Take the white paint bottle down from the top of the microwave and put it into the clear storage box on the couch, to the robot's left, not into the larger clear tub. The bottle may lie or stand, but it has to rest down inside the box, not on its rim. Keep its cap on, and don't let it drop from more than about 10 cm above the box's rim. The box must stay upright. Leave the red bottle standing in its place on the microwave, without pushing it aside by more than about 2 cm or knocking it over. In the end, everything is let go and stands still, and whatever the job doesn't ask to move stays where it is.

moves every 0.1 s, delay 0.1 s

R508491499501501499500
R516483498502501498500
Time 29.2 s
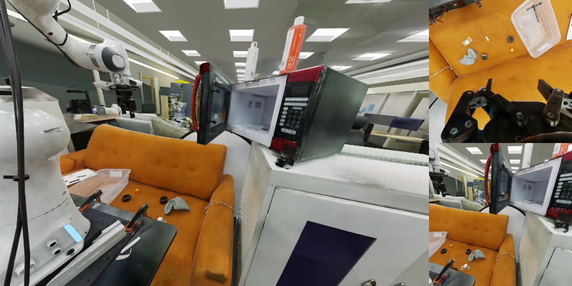C519 R372534432495599513414489550086e380439308

R532466496503503496500
R546450494505504494500
R559435490505505493500
R566426487506505492500
R569422485506505491500
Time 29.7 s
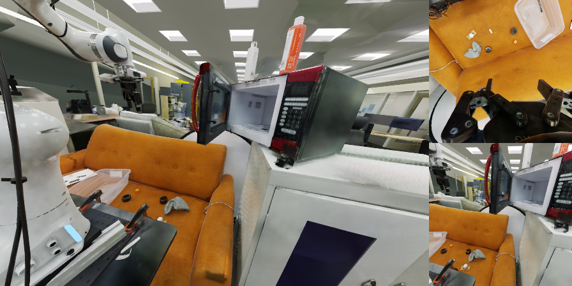C519 R385521432500598519417490554086e380439302

R570422484505505491500
R569424484505505491500
R569425485505505491500
R569427486505505491500
R570428487504506491500
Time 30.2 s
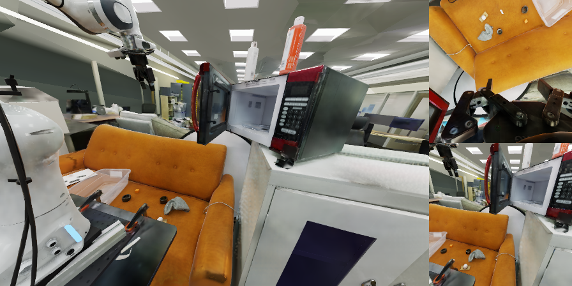C519 R410493428512595528420493560086e378441293

R572430487504506491500
R573432487504506491500
R575434487504505491500
R577436488503505492500
R579439489503505492500
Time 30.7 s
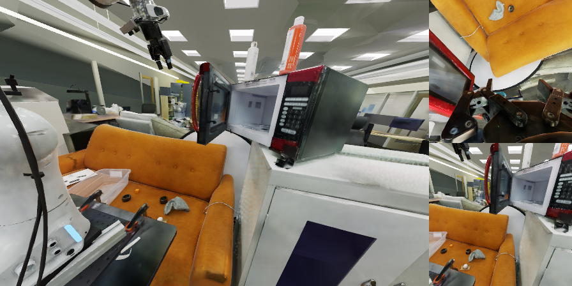C519 R437467422525590535425495566086e378441292

R582442490503506492500
R584445491503506492500
R586448491503506492500
R588450491503506491500
R591452492503506491500
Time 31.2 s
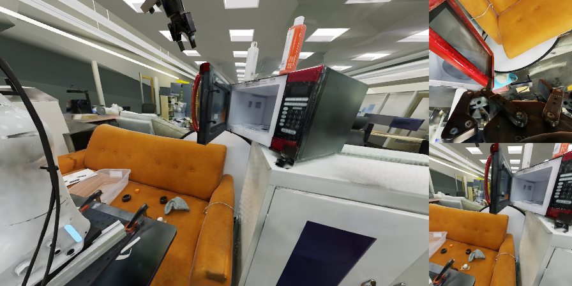C519 R466447416536584539430497572086e382439298

R594455493504506491500
R596457494505505490500
R592462495505505491500
R586467497505504492500
R574473499504503493500
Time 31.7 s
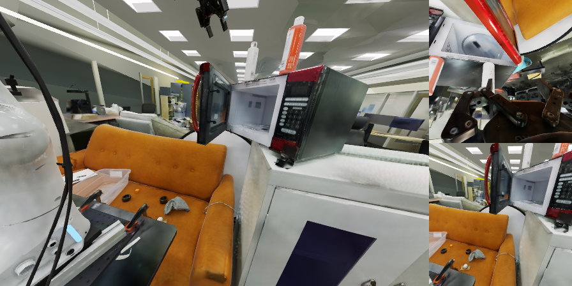C519 R499433409548578541437499577086e391439308

R564477500504503493500
R549482502503502494500
R537485502502501496500
R523488503501500497500
R514489503
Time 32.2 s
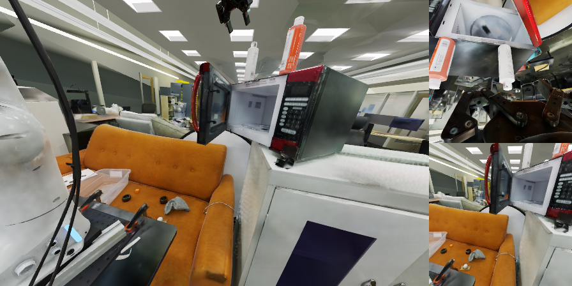C519 R518428407554573541440499580086e398439317

R509491503
R506492502
R506493501
R505494500
R505496500
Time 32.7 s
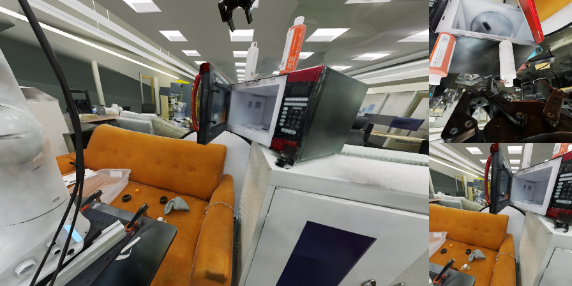C519 R520426408555572542440500580086e400440319

R504498500
hold
hold
hold
R498500499
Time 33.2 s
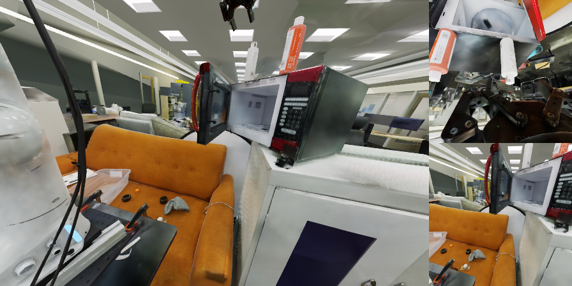C519 R521425408556572542440500580086e401440320

R498501499
R498501499
R498501499
R498501499
R498501499
R498501499
R503507502
R508512506
R517523512499500502500
R526532518
R534536523498500502500
R538536527498500501500
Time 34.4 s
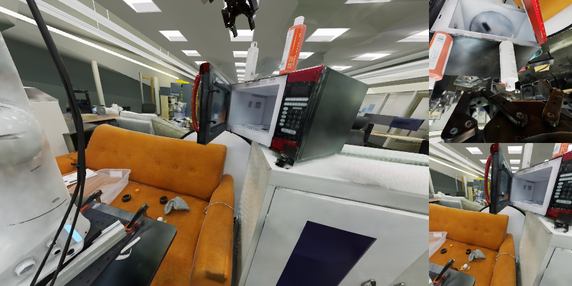C519 R524432410553575541439499580086e403441323

R538529527
R536523526499501499500
R530515521
R525509517
R519503512
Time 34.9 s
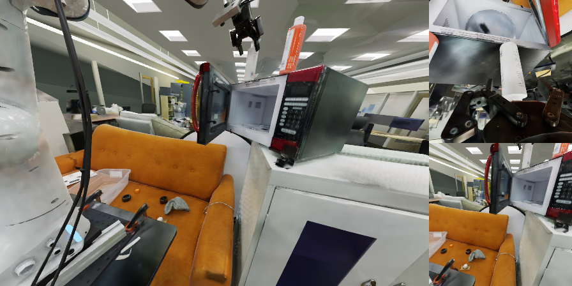C519 R534445418550578538440499580086e411445331

R514499509
R511496506501500498460
R508495505501500498460
R507496504501500498460
R506497503501500498460
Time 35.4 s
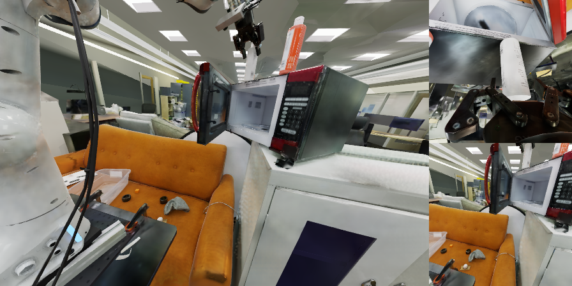C519 R537446420550578538440499580069e413447334

R505498502501500498460
R505497502501500498460
R505498502501500498460
R505498502501500498460
R505498502501500499460
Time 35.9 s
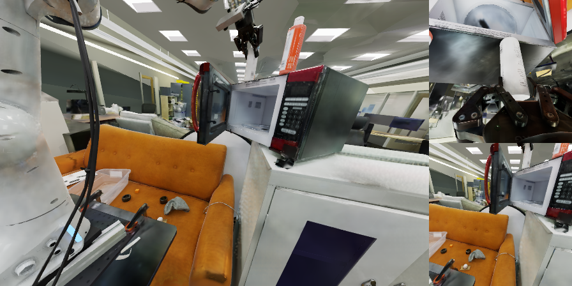C519 R538446420550577539439500580049e414447334

R503498501
R502498501
R501498500
R500498500
R499498500
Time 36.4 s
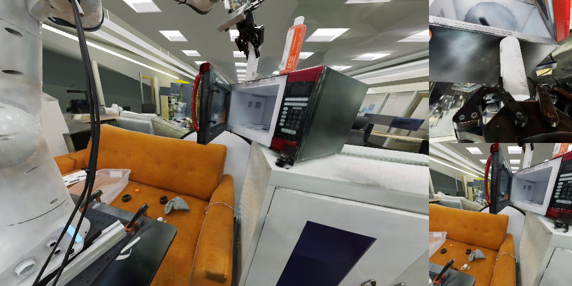C519 R539446420551577539440500580048e414447335

R499498500
R499498500
R499498500
R499498500
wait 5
R496492497
R492483494
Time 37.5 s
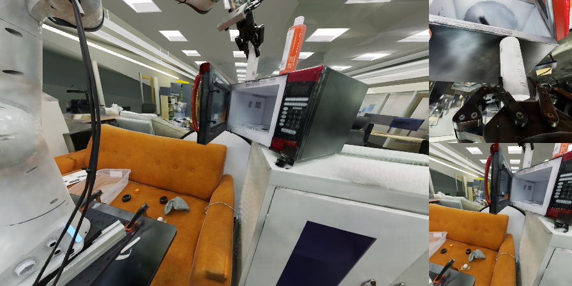C519 R539445421551576539439499580048e414447335

R482469491
R473459487
R451462495
R432469504
R411483516
